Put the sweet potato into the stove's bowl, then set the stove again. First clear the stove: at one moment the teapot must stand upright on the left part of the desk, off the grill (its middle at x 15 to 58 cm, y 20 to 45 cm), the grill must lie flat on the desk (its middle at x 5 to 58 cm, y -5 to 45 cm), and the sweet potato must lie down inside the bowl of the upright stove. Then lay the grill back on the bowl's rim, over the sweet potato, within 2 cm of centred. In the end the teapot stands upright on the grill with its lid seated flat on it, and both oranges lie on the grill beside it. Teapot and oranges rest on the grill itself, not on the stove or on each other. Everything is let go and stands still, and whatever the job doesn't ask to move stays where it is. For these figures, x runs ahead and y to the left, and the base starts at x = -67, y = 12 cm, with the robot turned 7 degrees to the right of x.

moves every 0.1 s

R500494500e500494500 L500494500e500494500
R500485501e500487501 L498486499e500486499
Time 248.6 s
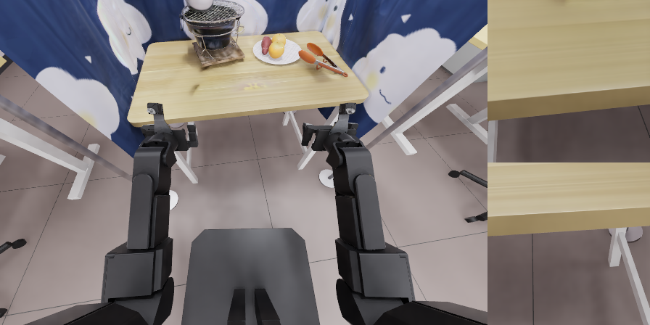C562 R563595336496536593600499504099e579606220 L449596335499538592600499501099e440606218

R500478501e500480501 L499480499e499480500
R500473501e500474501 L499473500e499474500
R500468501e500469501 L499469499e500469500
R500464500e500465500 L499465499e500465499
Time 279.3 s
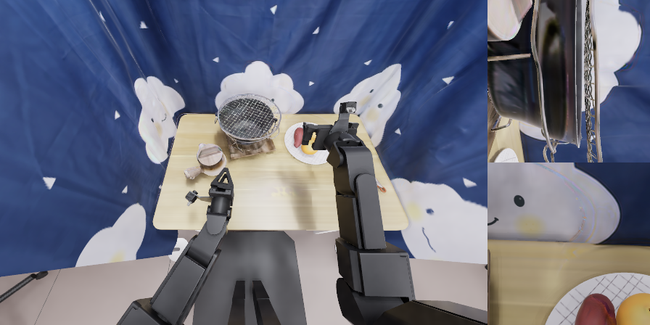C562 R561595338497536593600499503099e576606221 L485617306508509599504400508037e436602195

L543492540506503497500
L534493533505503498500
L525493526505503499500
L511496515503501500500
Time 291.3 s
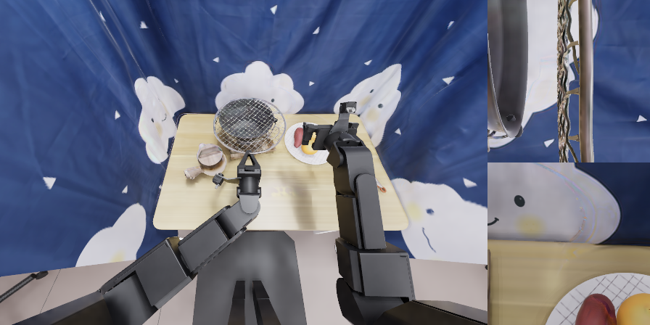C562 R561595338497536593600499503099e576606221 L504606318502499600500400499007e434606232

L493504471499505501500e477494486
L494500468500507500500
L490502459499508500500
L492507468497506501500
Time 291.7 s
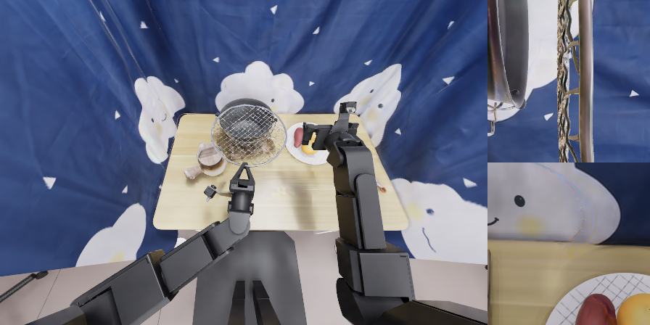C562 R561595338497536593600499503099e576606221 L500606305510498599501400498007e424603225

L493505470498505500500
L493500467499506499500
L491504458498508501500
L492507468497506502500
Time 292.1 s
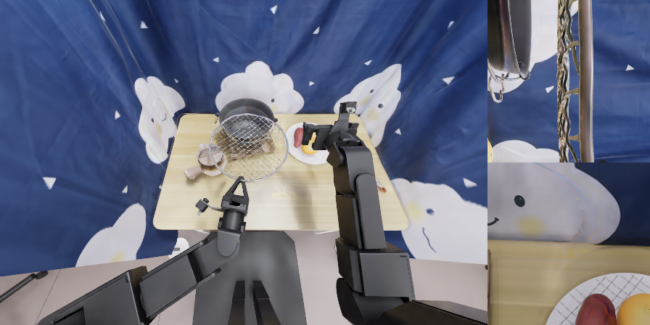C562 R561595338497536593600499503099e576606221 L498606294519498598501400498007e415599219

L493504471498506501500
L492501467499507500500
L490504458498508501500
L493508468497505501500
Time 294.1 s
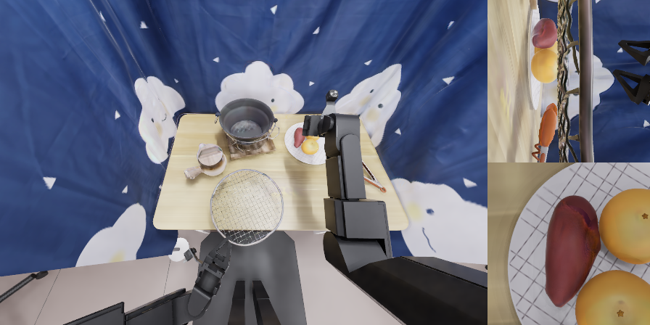C562 R566613349506578562599500490076e573604246 L489641257544498590498400499007e409595210

R500509509493502501500 L499530497499501503500
R500508507493501501495 L500525498499500503500
R500508508492502501495 L500520498
R501506508493502501500 L501517498
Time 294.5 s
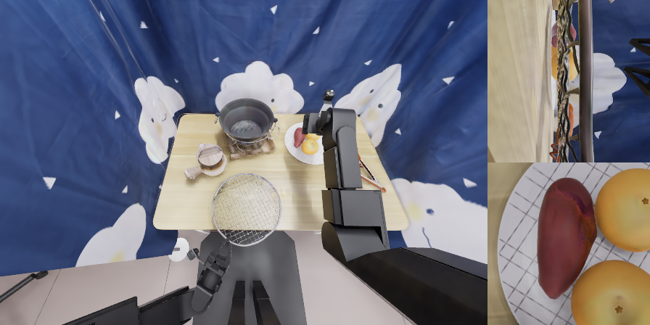C562 R567617351507584553599500488072e573603251 L488649257544499590500400499007e414597212

R499505508495501501500 L500515498
R499505506496501500500 L501513498
R499503504497501500500 L501509498
R498502504497501501500 L501508498
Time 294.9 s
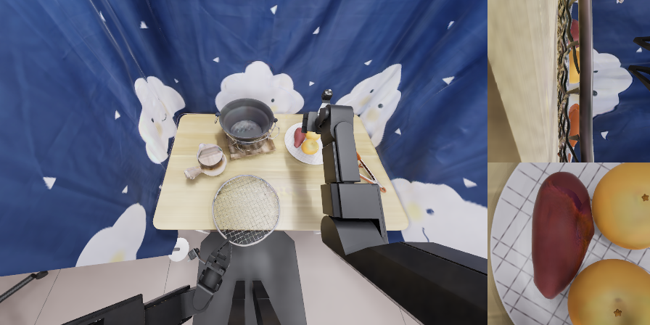C562 R567618352508587549599499486072e573602254 L488652257544500590500400499007e416599213

R499501504497501501500 L501509498
R499502505497501501500 L502511498
R499501504 L502509498
R499500503 L501506498
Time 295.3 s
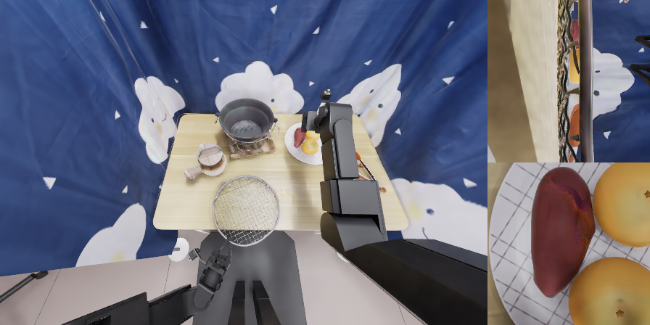C562 R567620353507588546599499486072e573601256 L488654257544499590500400499007e418600213

R498499502 L501504498
R499498502 L501502499499501500528
R499498501 L502502499500501500528
L500502499500500501516
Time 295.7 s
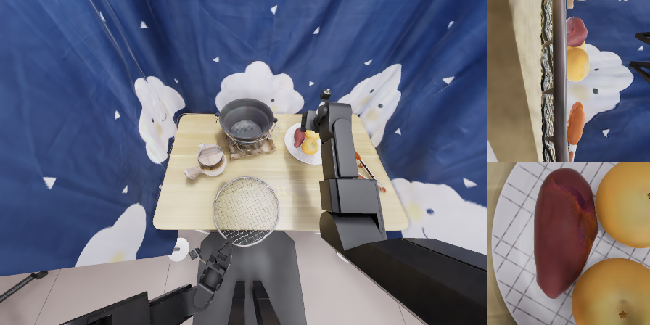C562 R567620354507588546599500486072e572601257 L489654257544499590500400499032e418600214

L500503499
L498501499
hold
hold
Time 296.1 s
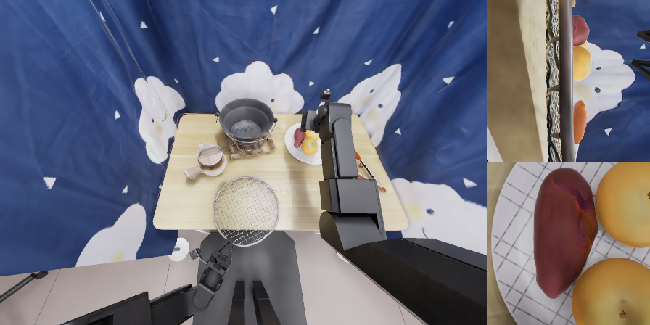C562 R567620354507589546599500485072e572601257 L489655257545499589500400499033e418600214

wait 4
R500507506497504501500
R500515512494508502500
R496524518490511503500
R496530520488513503500
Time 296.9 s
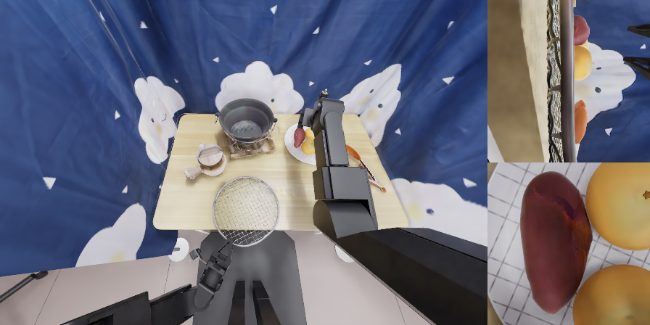C562 R567625359511592537596500471072e568599264 L489655257545499589500400499033e418600214

R495523513491507503500
R498524511491508503500
R502529514490513503500
R498522512491507503500
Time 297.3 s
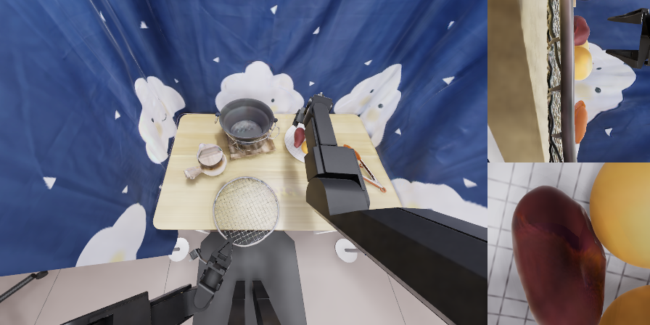C562 R567634365512596524590499457072e564593276 L489655257545499589500400499033e418600214

R496522506492502503500
R501530503491503504500
R502535499491502504500e509483518
R504528501495500501500
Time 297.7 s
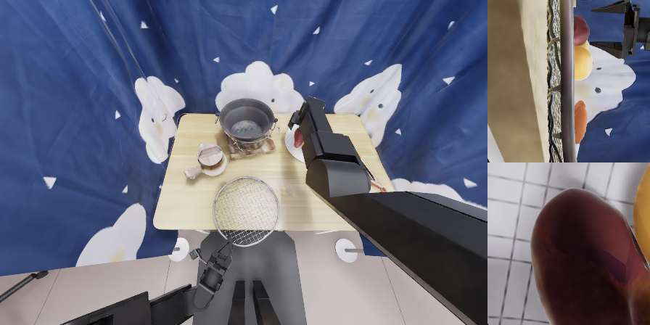C562 R565644368507598516589501455072e563587284 L489655257545499589500400499033e418600214

R511525499497500498500
R508525498
R506515498498500500495
R506506496498500501495
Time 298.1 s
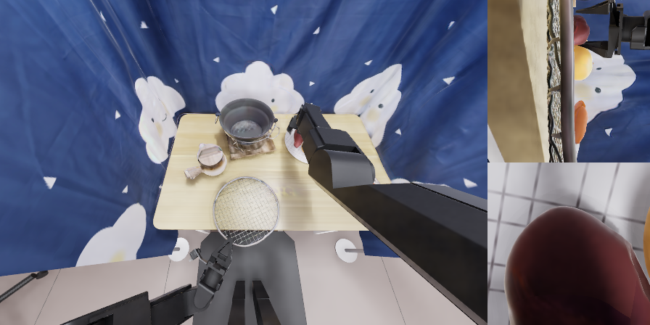C562 R566651368509599514590498456068e564583287 L489655257545499589500400499033e418600214

R508501498500501500490
R508500499501501500490
R507500499500501500490
R507501498500501500490
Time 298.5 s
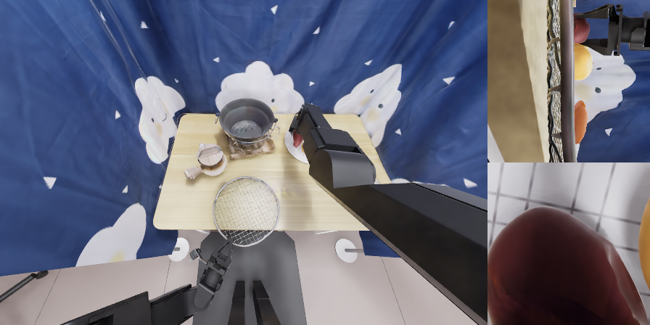C562 R566651368509599514589498455055e565583287 L489655257545499589500400499033e418600214

R506500498500501500490
R503500499500500500490
R501498501501500500495
R501499500500500500495
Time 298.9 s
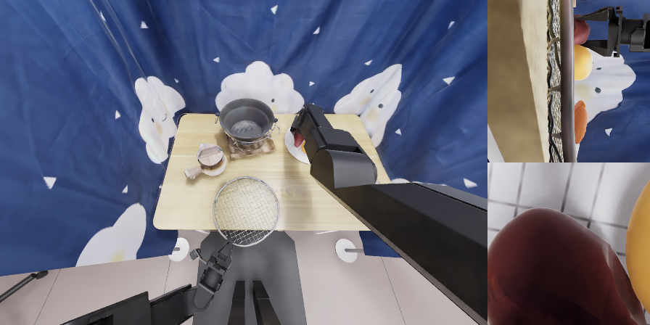C562 R567651368509599514589498455052e565583287 L489655257545499589500400499033e418600214

R501488501502500499495
R501479501504500498505
R501470502508500496500
R498467501508499495500
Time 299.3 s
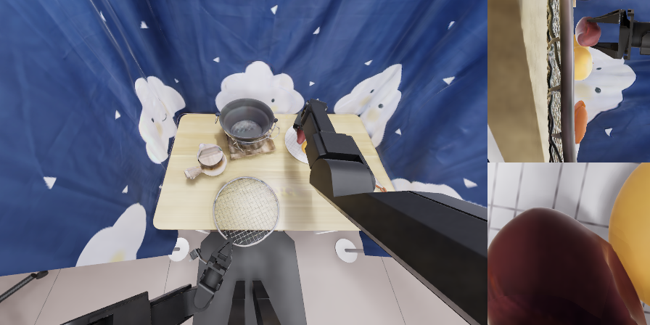C562 R569643368511598519588499453052e566587283 L489655257545499589500400499033e418600214

R496469503508499496500
R493474505507498497500
R492486502503498498500
R492496499
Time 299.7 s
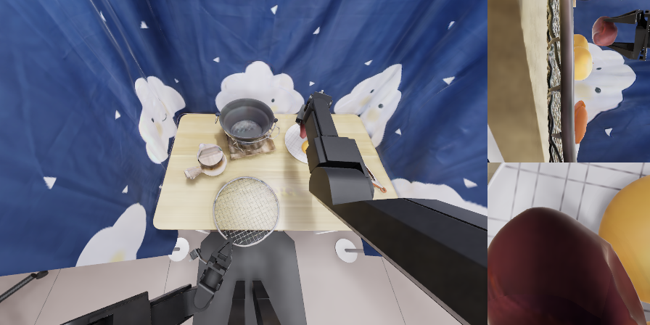C562 R570635370513596526589500454052e565589280 L489655257545499589500400499033e418600214

R492501498
R493502498
R492502498
R492502498
R494501498
